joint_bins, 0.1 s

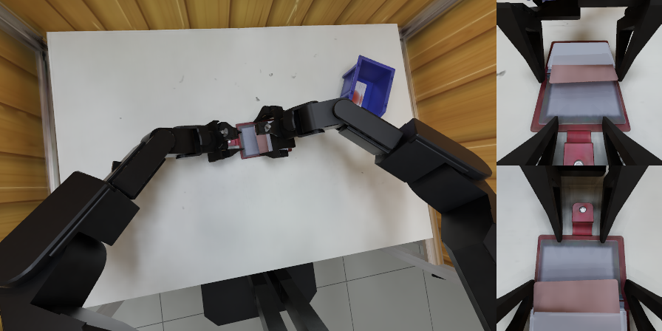R joints -50 21 72 -71 -44 45 40, 424 14 24, -4 58 -81, 100 6 0, 94. L joints 49 -35 -79 69 35 -45 5, 421 79 15, 4 -86 -52, -100 -4 -1, 46. Camera 320 148 612, 4 -15 -99, -12 -98 14

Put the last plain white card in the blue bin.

128 128 127 127 127 125 130 238 128 128 128 128 128 128 128 120
